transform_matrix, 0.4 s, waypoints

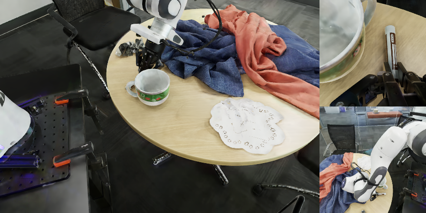R 421 197 15, -56 -34 -76, -51 86 -1, 15. Camera 322 -432 606, 16 61 -78, 96 -29 -2
matrix: -0.653 -0.514 -0.556 0.421 -0.383 0.858 -0.343 0.197 0.653 -0.011 -0.757 0.015; gripper: 0.015

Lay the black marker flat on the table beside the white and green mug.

matrix: -0.645 -0.514 -0.566 0.419 -0.386 0.858 -0.338 0.198 0.660 0.001 -0.752 0.018; gripper: 0.000
